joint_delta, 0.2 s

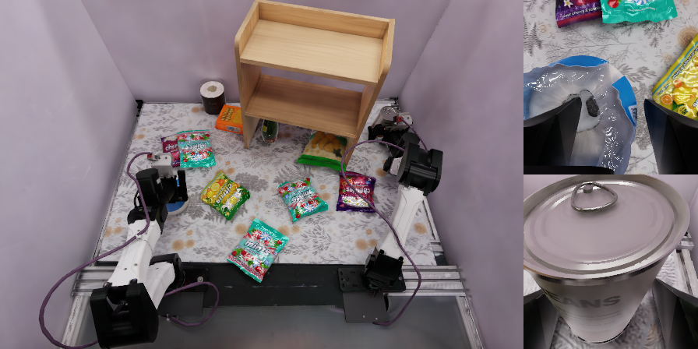R joints -22 145 78 65 -28 -1, 598 -459 25, 99 11 -3, 11 -99 0, 89. L joints 7 51 26 -11 5 3, 280 326 105, 82 1 -58, 1 -100 0, 67. Camera -177 21 951, 51 1 -86, 0 -100 -2

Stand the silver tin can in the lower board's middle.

R509500503480517501460 L492511493520485489460
